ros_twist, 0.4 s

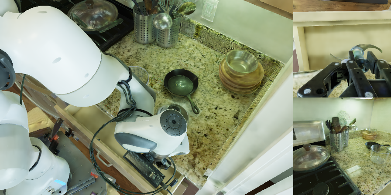R 278 -244 37, -5 16 -99, 0 99 17, 27. Camera 60 -422 852, 42 38 -83, 67 -74 0

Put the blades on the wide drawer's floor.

twist: {linear: {x: 0.004, y: 0.001, z: -0.169}, angular: {x: -0.25, y: -0.05, z: 0.01}}
gripper: {position: 0.000}
